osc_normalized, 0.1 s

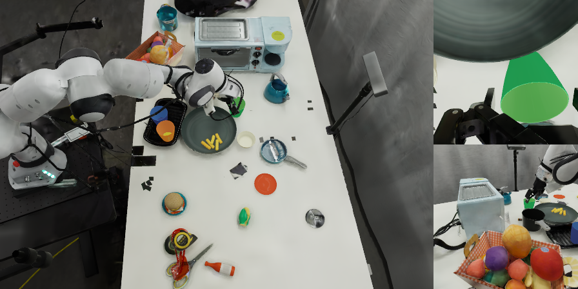R 812 -12 77, 40 1 -92, 2 100 2, 88. Camera 447 -711 1207, 17 42 -89, 93 -36 1

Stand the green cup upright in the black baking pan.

[0.010, 0.000, -0.016, 0.000, 0.000, 0.000, -1.00]
